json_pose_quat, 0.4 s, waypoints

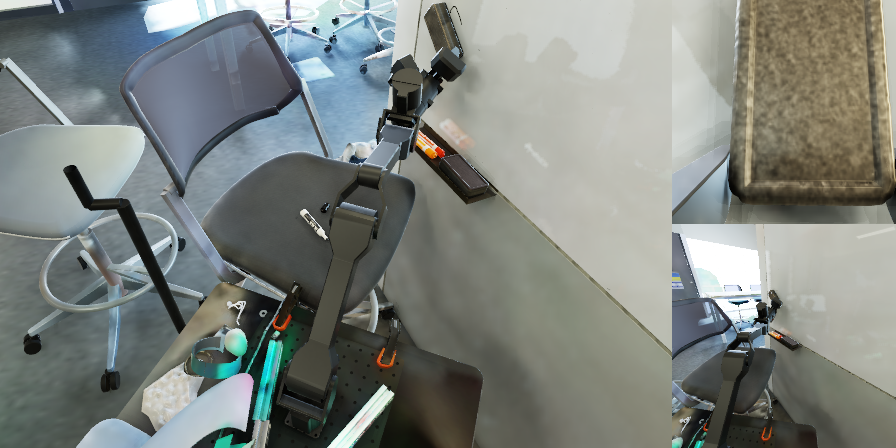R 697 -14 337, 91 -22 35, -41 -47 78, 48. Camera -231 -156 751, 63 28 -72, 41 -91 0
{"arm": {"position": [0.697, -0.014, 0.337], "rotation": [0.472, 0.531, 0.207, 0.673], "gripper": 0.048}}

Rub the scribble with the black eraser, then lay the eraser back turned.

{"arm": {"position": [0.694, -0.017, 0.348], "rotation": [0.472, 0.532, 0.205, 0.673], "gripper": 0.041}}
